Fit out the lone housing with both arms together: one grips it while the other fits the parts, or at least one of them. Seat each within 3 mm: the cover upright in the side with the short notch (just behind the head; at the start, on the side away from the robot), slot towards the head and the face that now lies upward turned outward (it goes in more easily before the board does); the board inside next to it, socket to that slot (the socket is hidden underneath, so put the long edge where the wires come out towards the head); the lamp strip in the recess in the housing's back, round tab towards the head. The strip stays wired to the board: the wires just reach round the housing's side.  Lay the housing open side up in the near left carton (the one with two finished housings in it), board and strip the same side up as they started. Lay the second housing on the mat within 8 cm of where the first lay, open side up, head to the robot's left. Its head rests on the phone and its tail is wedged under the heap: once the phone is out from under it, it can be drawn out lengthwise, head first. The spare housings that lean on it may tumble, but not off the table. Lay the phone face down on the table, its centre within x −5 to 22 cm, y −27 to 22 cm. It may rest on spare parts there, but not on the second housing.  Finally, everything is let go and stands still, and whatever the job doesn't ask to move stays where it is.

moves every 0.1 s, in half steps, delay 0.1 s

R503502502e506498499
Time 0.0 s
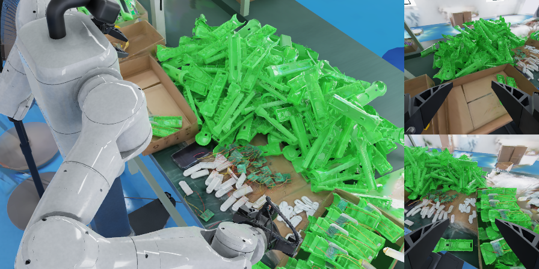C545 R546726397549559565580499440089e445655337 L438723571581557513514503401090e367708489

R510506511499500502500e520494494
R520516522496502502500e541490490
R528526534492502505500e564486488
R527536547491500506500e585484489
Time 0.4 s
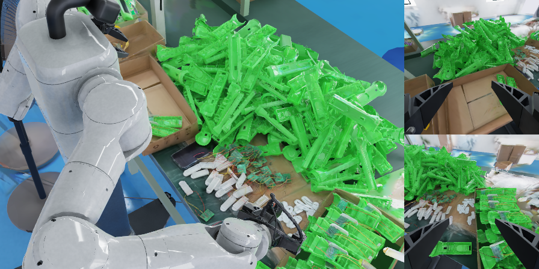C545 R549727399550560563579498439089e450654336 L438723571581557513514503401090e367708489

R525544558490500508500e600482494
R519558564485500512500e612484501
R509568569481498512500e622490512
R498576572479496511500e624494523
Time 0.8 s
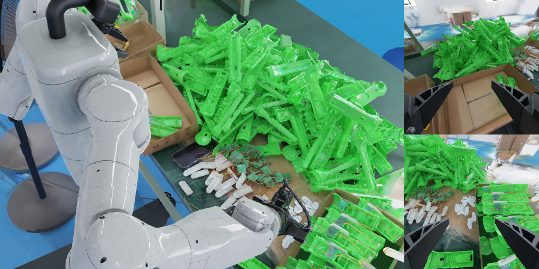C545 R555737410547568556578497437089e470651335 L438723571581557513514503401090e367708489

R483584569476496511500e624500535
R470586566475494510500e621506544
R459584559473492509500e611512553
R449578551473490509500e599516557
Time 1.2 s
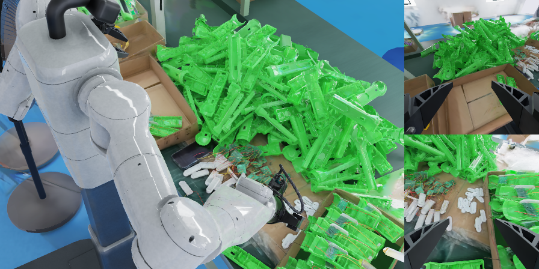C545 R552753423542579544579491439089e494651342 L438723571581557513514503401090e367708489

R448568543474490507500e585520560
R451556538478490505500e570522558
R458546530482490503500e555520551
R468532520486492500500e540516539
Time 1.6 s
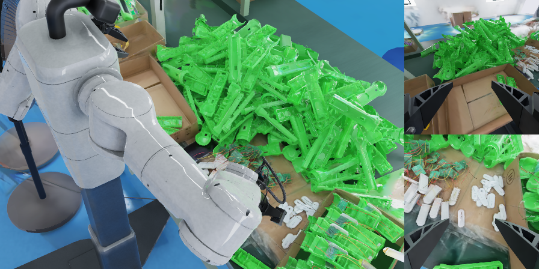C545 R543765431537587532583485446089e509655353 L438723571581557513514503401090e367708489

R479520511492496502500e521510523
R490508505e508504510
R497504498
R499502497
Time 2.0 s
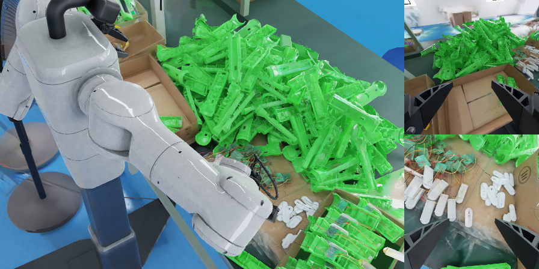C545 R539768433535589528584483449089e514657358 L438723571581557513514503401090e367708489

hold
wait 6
R500508500500500500480
R500514500500500500480
R498514499500500500489
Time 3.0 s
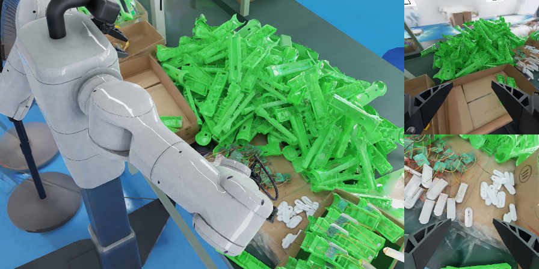C545 R539769433535589528584483449076e514657358 L438723571581557513514503401090e367708489

R498512499500500500479
R498512499500500500480
R500512500498500499488
R500510500
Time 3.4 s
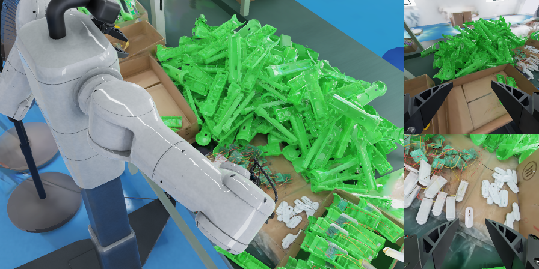C545 R539772433535589528584482449051e515658359 L438723571581557513514503401090e367708489

R499508502500500500482
R498508499500500500482
R498510499500500500490
R499510502
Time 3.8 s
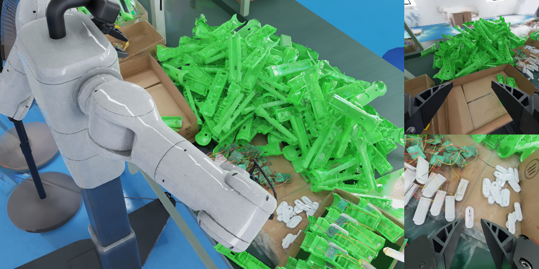C545 R539774433536589527584482449034e516659361 L438723571581557513514503401090e367708489

R499508502
R500508500500500500494
R500508500500500500494
R500510500
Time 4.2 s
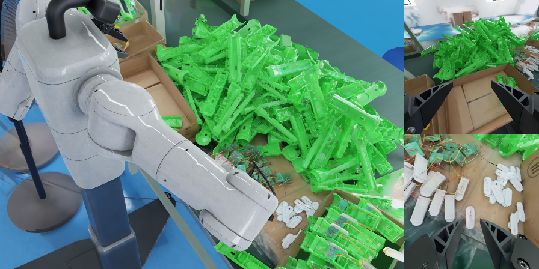C545 R539775433536589527584482449030e517659362 L438723571581557513514503401090e367708489

R498510499
R498510499
R497508501
R499504502
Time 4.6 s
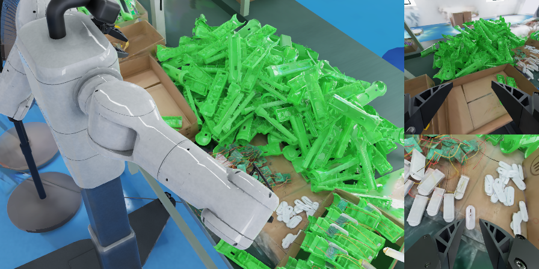C545 R539777433536589527584482449028e518660363 L438723571581557513514503401090e367708489

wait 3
R500502500
hold
R499504502
R499504502
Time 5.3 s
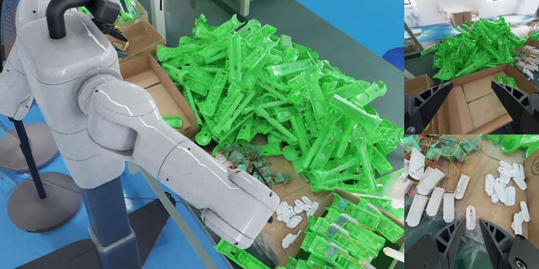C545 R539778433536589527584482449028e518661363 L438723571581557513514503401090e367708489

R500504500
R500504500
R500504500
R500506500
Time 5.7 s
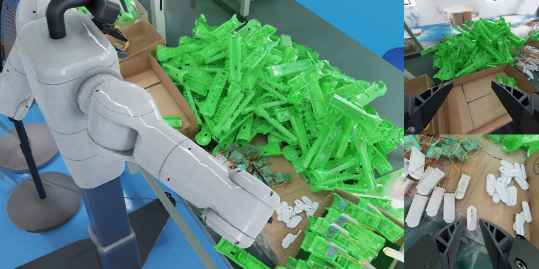C545 R539778433536589527584482449028e518661364 L438723571581557513514503401090e367708489

R500506500
R500506500
R501504498
R501504498
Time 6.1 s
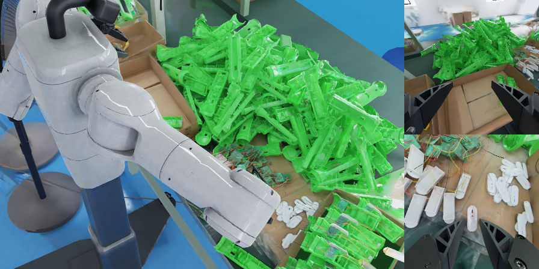C545 R539779433536589527584482449028e519661364 L438723571581557513514503401090e367708489

R500506500
R500506500
R500500500
R500500500
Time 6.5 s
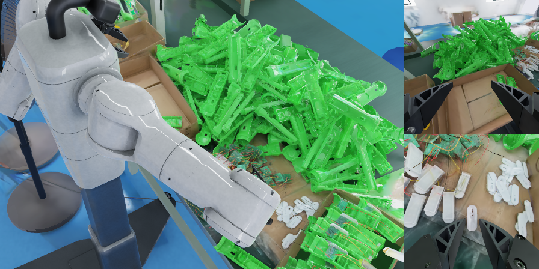C545 R539780433536589527584482449028e519661365 L438723571581557513514503401090e367708489

hold
hold
R500500500500500500486
R500500500500500500486
R500500500500500500491
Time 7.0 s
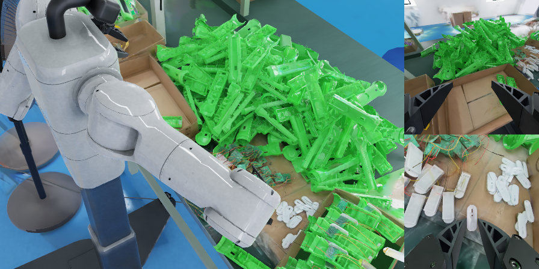C545 R539780433536589527584482449020e519661364 L438723571581557513514503401090e367708489

R500500500500500500495
hold
hold
R500500500500500500506
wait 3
R497462505502498501500
R493424512501496503500
R492422528507484507500
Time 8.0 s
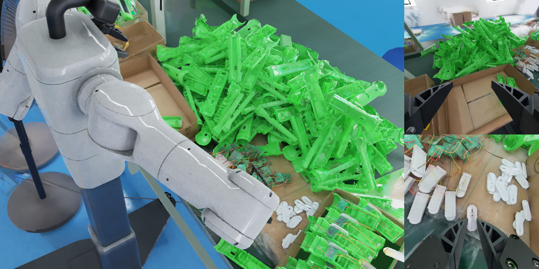C545 R538776433534590527585482450018e517660362 L438723571581557513514503401090e367708489

R488442538512474515500
R489454533509472515500
R490454539510472514500
R486456541512470515500
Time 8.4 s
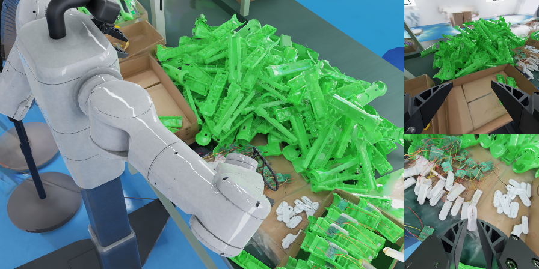C545 R534764440519591538594495466018e513655356 L438723571581557513514503401090e367708489

R487456539509470515500
R491456537508472514500
R491456541510472514500
R489456540510470514500
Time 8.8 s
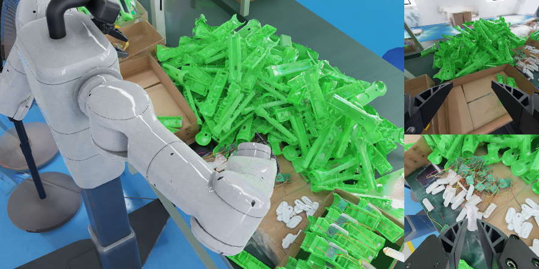C545 R529756447498589546599509488018e513653357 L438723571581557513514503401090e367708489

R489456540509470515500
R488456542509470515500
R491458541510470514500
R489458540510470514500
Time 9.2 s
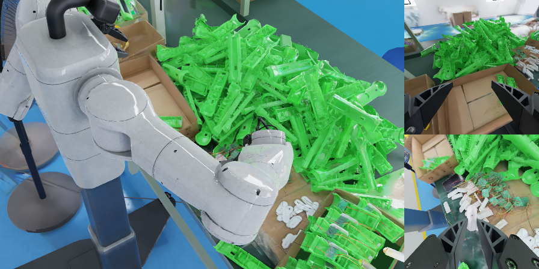C545 R525748455476584549597521511018e517652361 L438723571581557513514503401090e367708489

R489458540510470514500
R486458541509470515500
R486458541509470515500
R495474527506484509500
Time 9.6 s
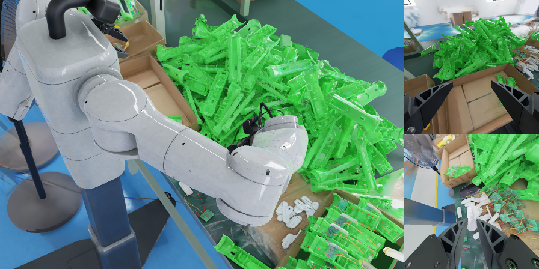C545 R521739462456576547589531533018e523651369 L438723571581557513514503401090e367708489

R504492512
hold
hold
hold
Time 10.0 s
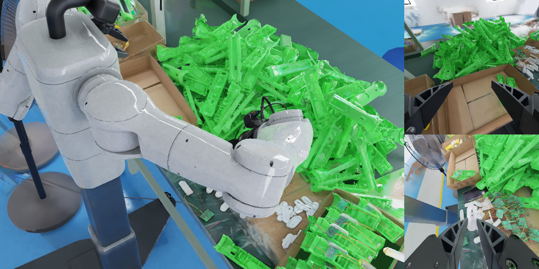C545 R521737465452575546587532538018e525650372 L438723571581557513514503401090e367708489

hold
L504502500e502500501
L515510498503506502500e502502504
L533520492508512505500e507504507
L551528489513516506500e510506511
L570532482517522506500e513508513
L584534475522528507500e516510517
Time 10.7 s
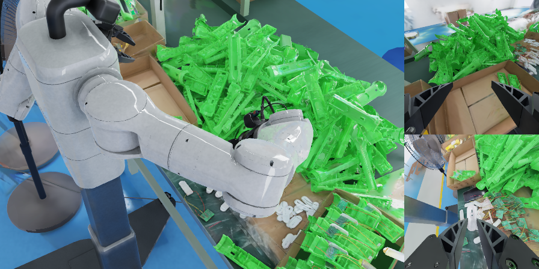C545 R521737465452575546587532538018e525650372 L445728570580560511506510401090e369709491

L599532465526532507500e518510521
L611528454530536505500e520512522
L620524440532542501500e523512524
L624518426535546501500e524512526
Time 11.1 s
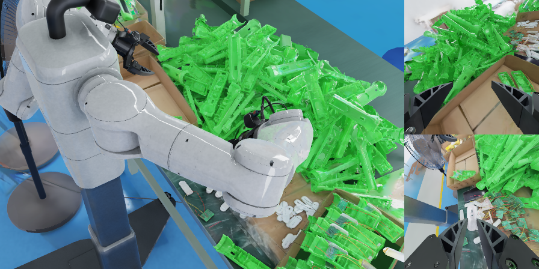C545 R521737465452575546587532538018e525650372 L465735563578562505482530406090e372711494

L626512411537548497500e524510526
L627502395539552491500e525510525
L621496377538556488500e525510525
L611488364537556486500e525508525
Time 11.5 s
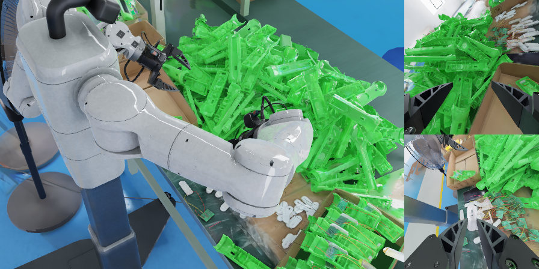C545 R521737465452575546587532538018e525650372 L490738544580560494454554429090e377713499

L596484353535556482500e521506523
L578482344533556481500e521506520
L562482340529556480500e521504520
L544480342525554478500e519504519
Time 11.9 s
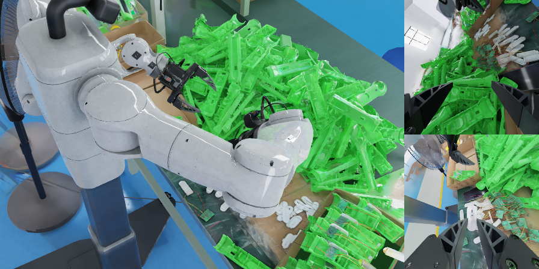C545 R521737465452575546587532538018e525650372 L508735514581553476441574467090e381714503

L526482352522548480500e514502518
L512486364519544484500e514502516
L503488382517540484500e512502515
L496490404511532486500e510500511
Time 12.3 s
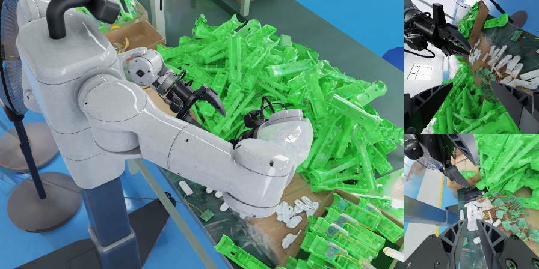C545 R521737465452575546587532538018e525650372 L513732486576548457446584499090e384715506

L491494431508522491500e505500508
L492498460505514496500e504500505
L499496483501506498500e502500504
hold
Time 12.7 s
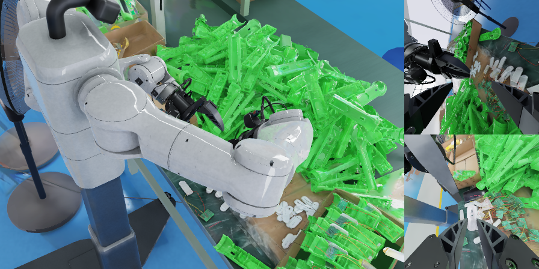C545 R521737465452575546587532538018e525650372 L512731473572546448452587510090e385715507

hold
hold
hold
L502504497500500500477
L506508494500500500477
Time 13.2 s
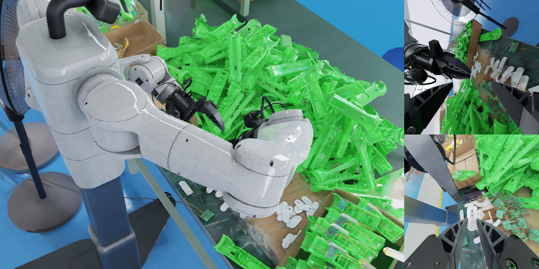C545 R521737465452575546587532538018e525650372 L512731473572546448452587510085e386715508

L509508494500500500464
L511504493501500498476
L509500494501500498486
L509502494500500500475
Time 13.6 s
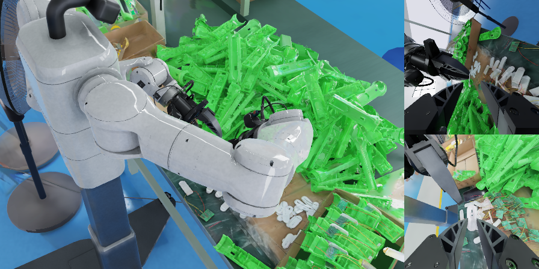C545 R521737465452575546587532538018e525650372 L513732472572546449452587511046e387715507

L509504494500500500476
L508502495500500500487
L508500495500500500495
L508502495
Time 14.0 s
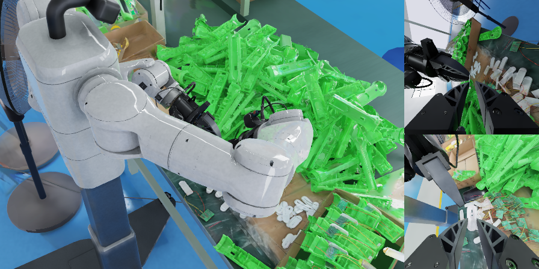C545 R521737465452575546587532538018e525650372 L514733471572546448452587511022e388716507

L508502495
L508502495
L508502495
L506502494
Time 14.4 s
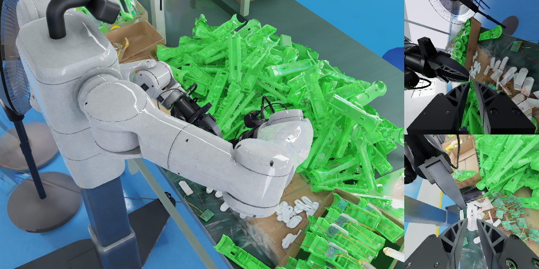C545 R521737465452575546587532538018e525650372 L515734470572547449452587511019e389716506

L506500494
L508500495
L508500495
L508502495
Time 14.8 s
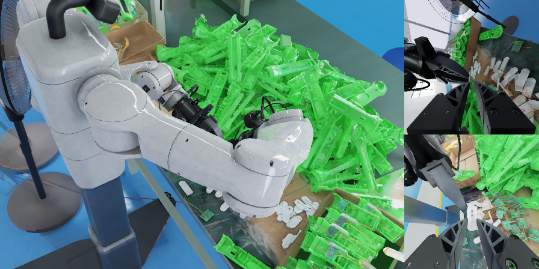C545 R521737465452575546587532538018e525650372 L516735470572547449452587511019e390716506

L508502495
L508502495
L505500496
L504498498
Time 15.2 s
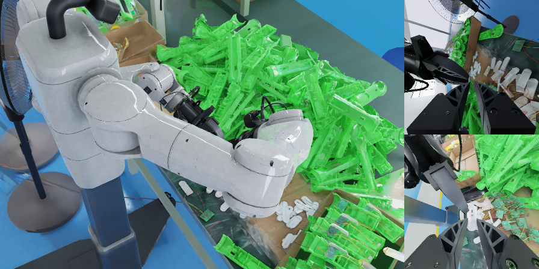C545 R521737465452575546587532538018e525650372 L517735469572547449452587511019e391717505

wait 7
L501498498500500500495
L503498499500500500495
L503498499
L503498499
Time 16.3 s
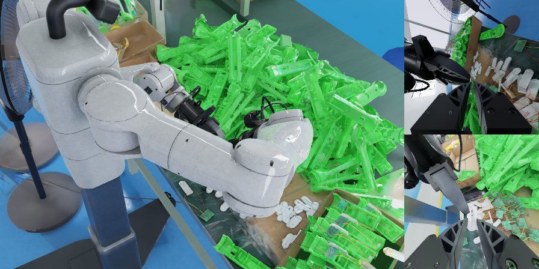C545 R521737465452575546587532538018e525650372 L518735469572546449452587511015e392717505

L501498498500500500485
L501500498500500500485
L500500500500500500495
hold
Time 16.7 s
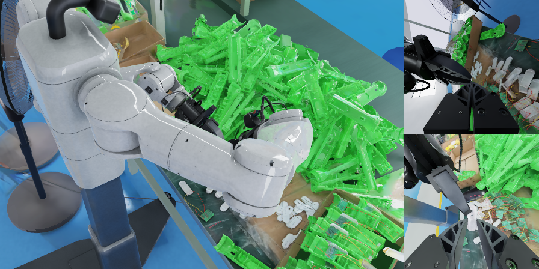C545 R521737465452575546587532538018e525650372 L518735469572546449452587511001e392717505

hold
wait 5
R500498500500500500514
R500498500500500500514
R500500500500500500510
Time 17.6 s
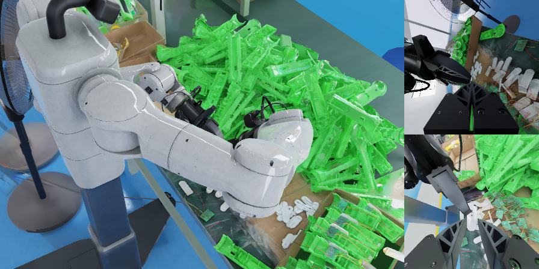C545 R521737465452575547587532538026e525650372 L518735469572546449452587511001e392717505

hold
hold
hold
hold
R506482490500500500514
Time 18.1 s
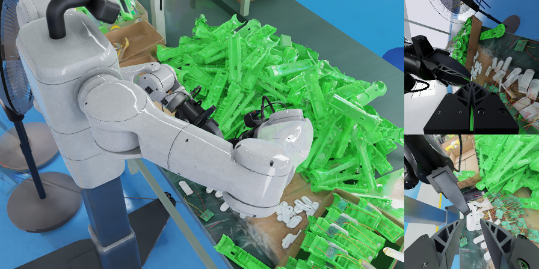C545 R521737465452575547587532538032e525650372 L518735469572546449452587511001e392717505

R515464483500500500514
R523454482501500498522
R523454482501500498516
R516472489501500498509
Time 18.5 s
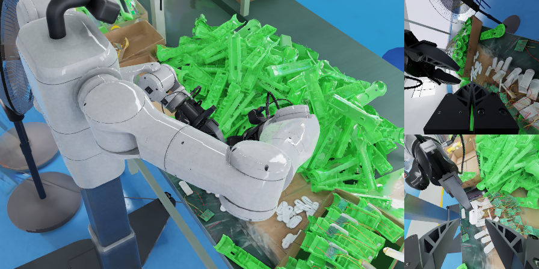C545 R523731462452574546587533538055e523649369 L518735468572546449452587511001e392717505

R508490498
hold
hold
R503504499499500497500e502498501
R506518494497498493500e502496504
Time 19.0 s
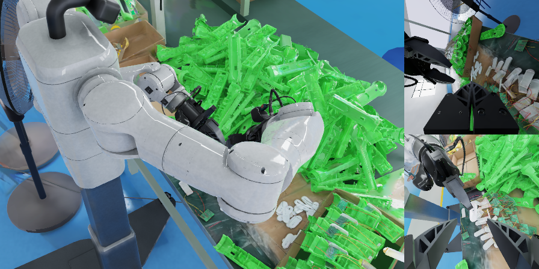C545 R525728461452575546587532538059e522648368 L518735468572546449452587511000e392717505

R507538485495494490500e505496508
R508554479495492485500e507494511
R514568471493490481500e508490514
R514576459492486479500e508486517
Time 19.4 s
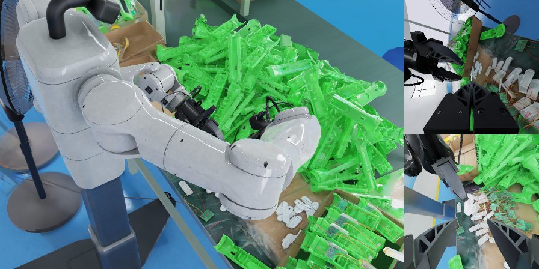C545 R527737458458580542588525541059e523647369 L518735468572546449452587511000e392717505

R517582450491484476500e510484518
R519582439491482476500e510480518
R518578429491480476500e509478520
R520572418491478476500e507476519
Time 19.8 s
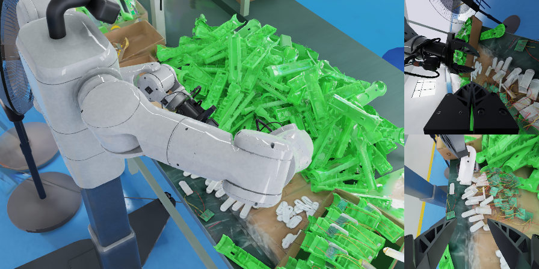C545 R531752448468588534585511551059e525643373 L518735468572546449452587511000e392717505

R518564410492478479500e506474520
R516554406492478483500e506472520
R516542399491478485500e504470519
R514530398492478486500e502470515
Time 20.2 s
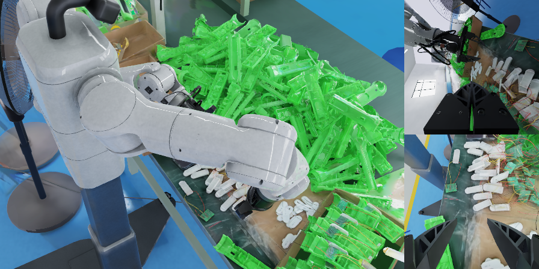C545 R534764430476594526577502564059e526638376 L518735468572546449452587511000e392717505

R510520400493480489500e500470514
R505510404494482494500e499472513
R502502409495484497500e498472511
R503498419495488497500e496476510
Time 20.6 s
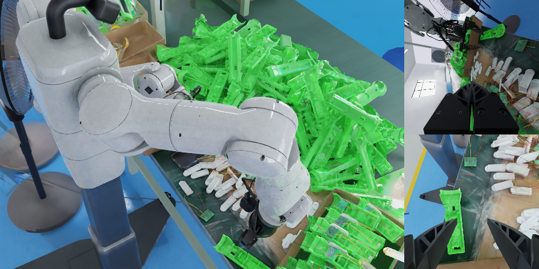C545 R536768412479596520567499574059e526632379 L518735468572546449452587511000e392717505

R501494434495492497500e497480508
R502494452497494498500e499484506
R499496471e500490504
R501498487e499496502
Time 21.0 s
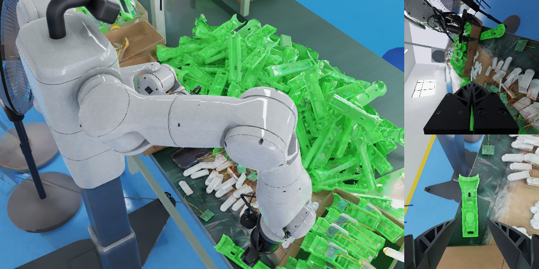C545 R536767400479596517562500578059e526629380 L518735468572546449452587511000e392717505

R503498495
hold
hold
hold
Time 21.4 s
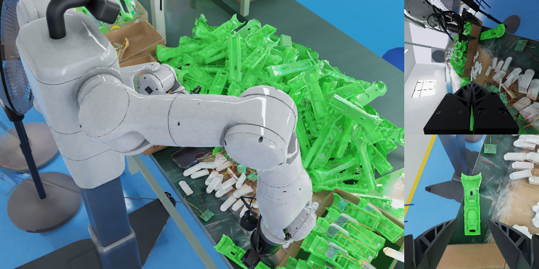C545 R536767399479597516562500578059e526629380 L518735468572546449452587511000e392717505

hold
R502510501
R501518503
R499520502
R497520501
R498520499
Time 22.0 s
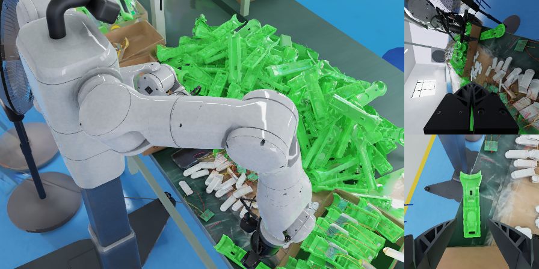C545 R536770399480597516562500578059e526631381 L518735468572546449452587511000e392717505

R497518501
R500514500
R500514500
R500514500
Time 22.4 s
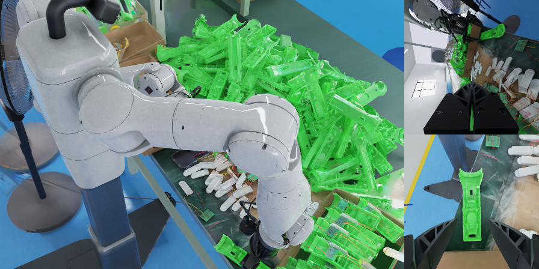C545 R536773400480597516562500578059e527634381 L518735468572546449452587511000e392717505

R500512500
R500510500
R500510500
R500512500
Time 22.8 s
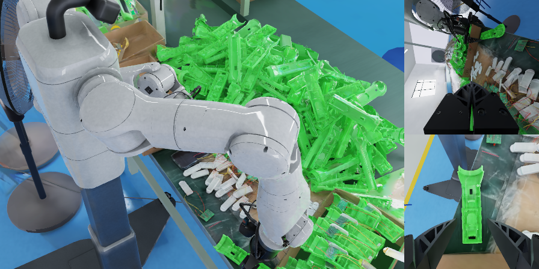C545 R535775400479596516562500578059e528636381 L518735468572546449452587511000e392717505

R500508500
R500508500
R500508500
R498510499
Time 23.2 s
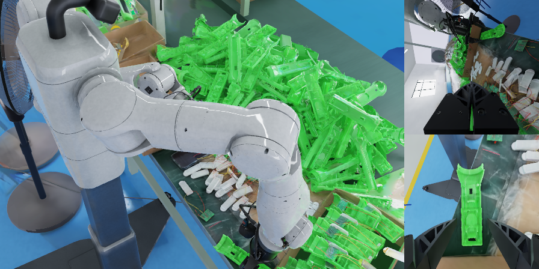C545 R535776400479596516562500578059e528637382 L518735468572546449452587511000e392717505

R500510500
R500510500
R501510498
R500510500
